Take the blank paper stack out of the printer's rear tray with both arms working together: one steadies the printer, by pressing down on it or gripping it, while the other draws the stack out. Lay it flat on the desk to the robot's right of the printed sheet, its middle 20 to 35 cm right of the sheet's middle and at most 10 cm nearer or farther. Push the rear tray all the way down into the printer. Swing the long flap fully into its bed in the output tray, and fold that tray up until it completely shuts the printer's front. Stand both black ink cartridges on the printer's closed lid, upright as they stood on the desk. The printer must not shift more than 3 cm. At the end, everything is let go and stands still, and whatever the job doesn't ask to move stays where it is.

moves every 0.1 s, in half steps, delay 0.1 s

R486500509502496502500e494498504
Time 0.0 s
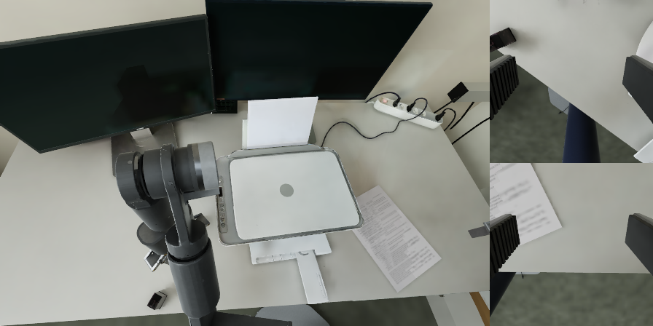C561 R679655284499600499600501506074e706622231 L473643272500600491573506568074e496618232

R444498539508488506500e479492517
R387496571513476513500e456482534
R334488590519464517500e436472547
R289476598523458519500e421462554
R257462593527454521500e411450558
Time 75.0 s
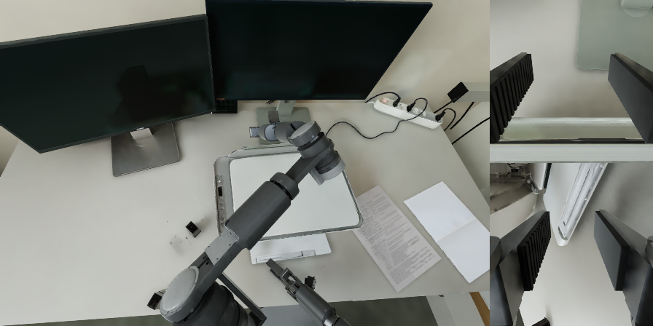C561 R530684266444555562536584459035e648645172 L526648366493579561599500512056e486595248

R497500514500500500510e509500532
R497500516500500500505e510500539
R497498522
R497500522
R499500524
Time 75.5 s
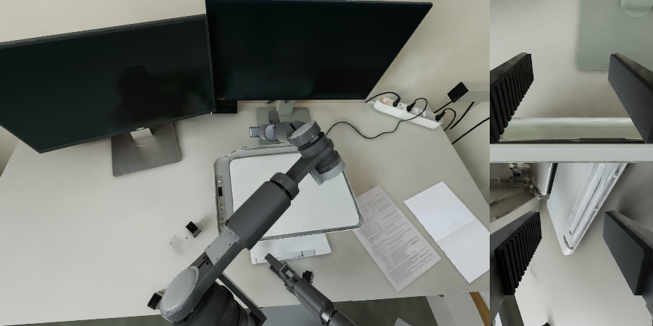C561 R529684269444555562537584459047e649645178 L526648366493579561599500512056e486595248

R499498524e506496538
R497490520e508496540
R499484518504498498500
R498484510510488490500
R496486502515480485500
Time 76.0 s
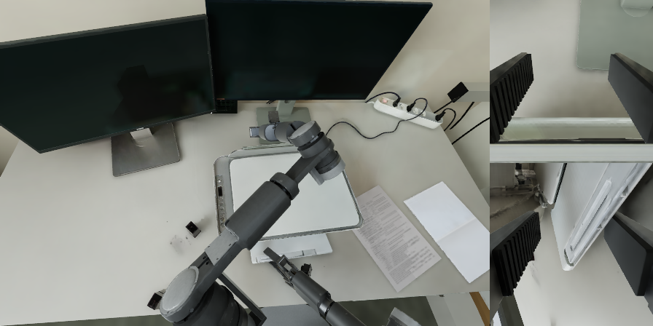C561 R529683273444555561539583461048e650644186 L526648366493579561599500512056e486595248

R498486500519478483500
R500490498521478481500
R500492498521476481500e529488559
R500492498521476481500e529486565
R502492502521476481500
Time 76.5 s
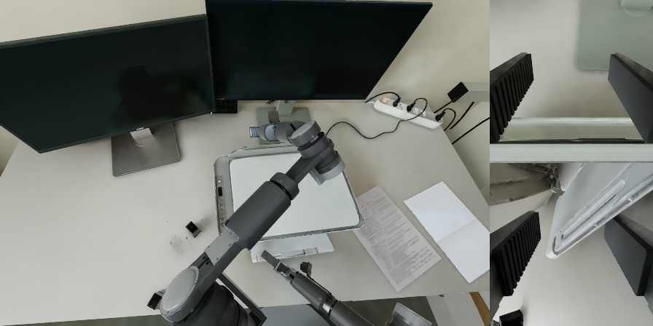C561 R528680272440555558558580486048e657642198 L526648366493579561599500512056e486595248

R500492500521476481500
R502492502523476481500
R502492500521476481500
R502494502521476481500
R500492502523476483500
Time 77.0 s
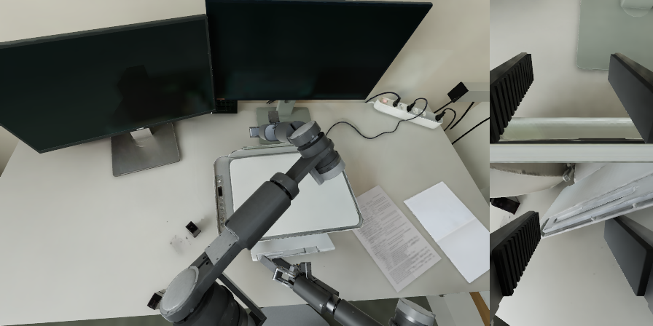C561 R527679271436555554572568516048e662638212 L526648366493579561599500512056e486595248

R502494502523478483500
R504494502523478481500
R504494502523478481500
R504492506523478483500
R504494506525478481500
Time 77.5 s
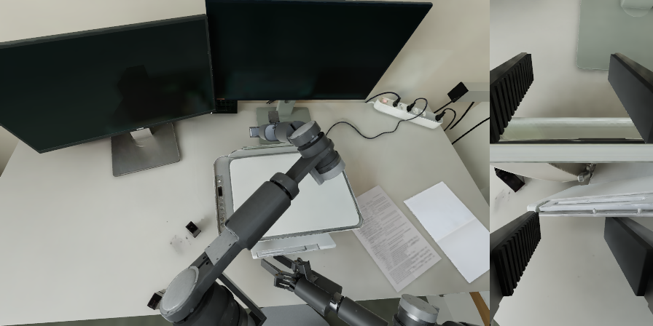C561 R528677270434554552575549545048e666632223 L526648366493579561599500512056e486595248

R504494506525480481500
R502492506525480481500
R502490506525480481500
R504486510525480481500e501476526
R503484514525480481500e503474526
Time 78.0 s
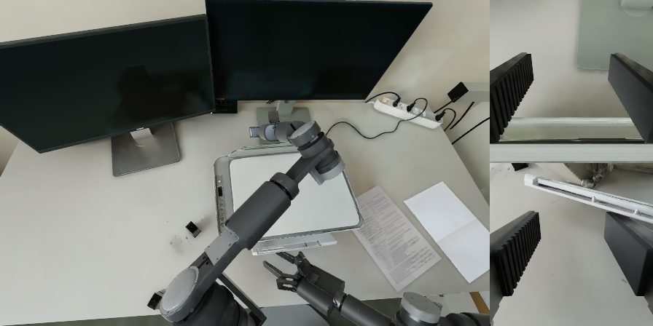C561 R529676271434555551570521568048e667624232 L526648366493579561599500512056e486595248

R501484516521484485500
R501482520519486487500
R499484518512490491500
R499488516508494494500
R499492512
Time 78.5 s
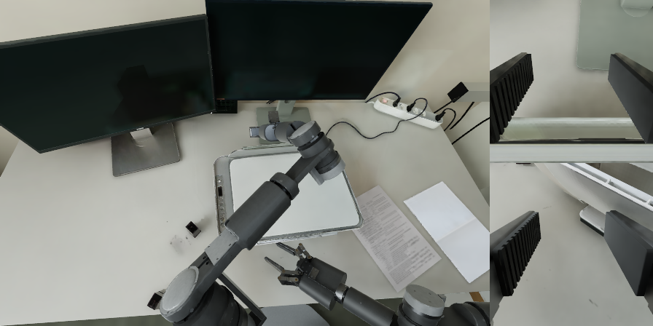C561 R529673275434555551562501578048e667618239 L526648366493579561599500512056e486595248

R500494510
R500494508
R500494508
R500496504
hold
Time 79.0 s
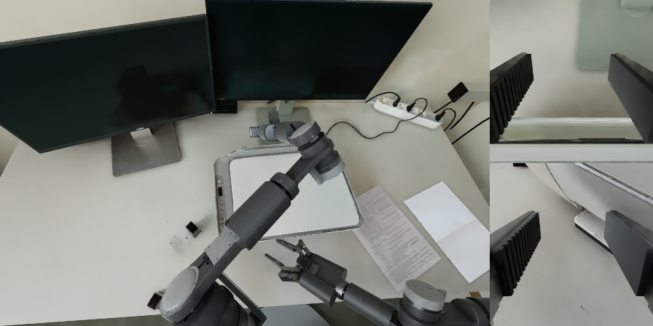C561 R529672277434555551561500579048e668615241 L526648366493579561599500512056e486595248

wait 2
R514494503e516492509
R550486498502494500500e555468531
R599482491504490498500e598436551
R641484486502490494500e626410556
R655488475498490492500e632398546
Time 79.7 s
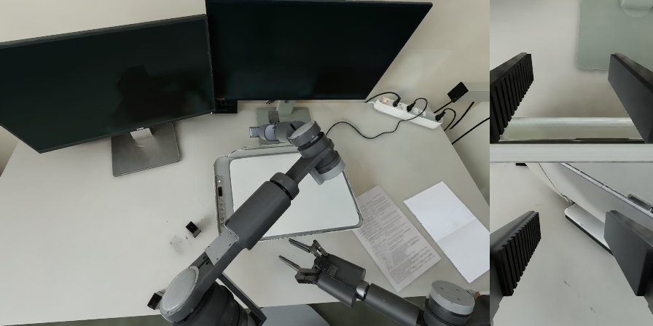C561 R542668275431554549557499582048e679607247 L526648366493579561599500512056e486595248

R645492477496494492500e615406529
R601496485496498494500e575436513
R542498496e530474503
R510500500
hold
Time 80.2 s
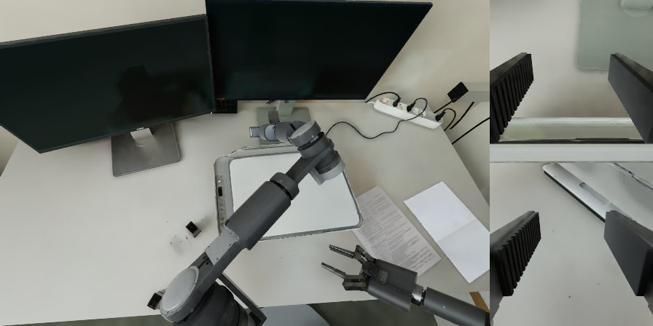C561 R568667271432559545555499584048e700591253 L526648366493579561599500512056e486595248

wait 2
L500510496
L502520492
L500524490
L500522492
L500518494
